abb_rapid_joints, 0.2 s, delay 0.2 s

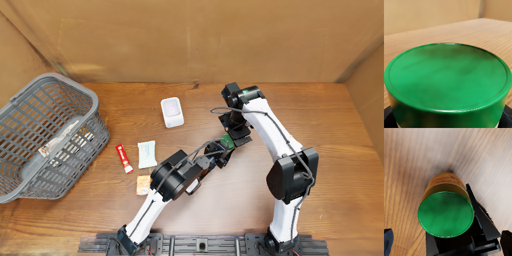R joints 19 120 112 -84 -1 85, 382 -118 135, -2 1 -100, -93 -37 1, 94. L joints -43 138 48 85 1 0, 377 -108 42, 72 -69 -8, -69 -72 0, 67. Camera 31 38 858, 47 1 -88, 0 -100 -1
T_ROB_R: MoveAbsJ [18.9,120.5,111.7,-83.5,-1.1,85.3], vmax, fine, tool0;
T_ROB_R: g_MoveTo 93.7;
T_ROB_L: MoveAbsJ [-42.7,138.5,48.5,85.4,1.0,0.5], vmax, fine, tool0;
T_ROB_L: g_MoveTo 66.9;

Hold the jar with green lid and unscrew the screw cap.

T_ROB_R: MoveAbsJ [19.4,120.4,110.2,-82.2,-1.0,85.7], vmax, fine, tool0;
T_ROB_R: g_MoveTo 94.2;
T_ROB_L: MoveAbsJ [-42.7,138.4,48.3,85.3,1.0,0.5], vmax, fine, tool0;
T_ROB_L: g_MoveTo 57.6;
